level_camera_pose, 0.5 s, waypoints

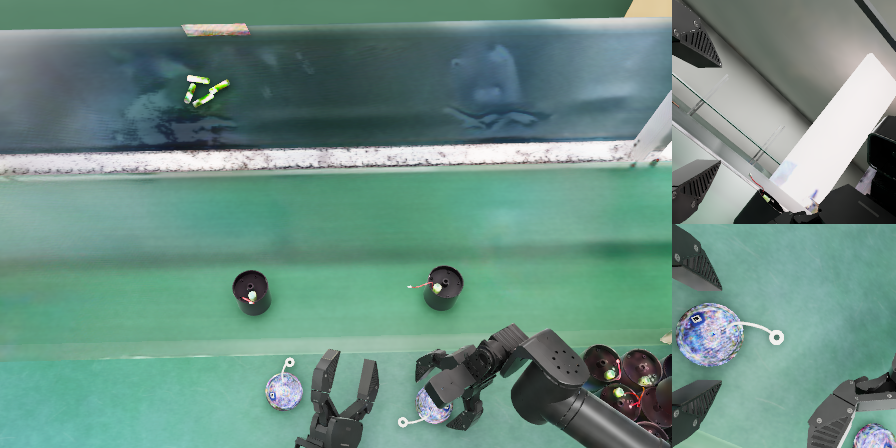R 191 1189 249, -29 94 -18, -53 0 85, 96. L 30 1057 315, 23 -24 94, 66 75 3, 98. Camera 1210, 0 88 48, 100 0 0
R548797312471594482447500585096 L508764329523476594566575503098

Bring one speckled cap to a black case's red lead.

R548800312471594482447500585088
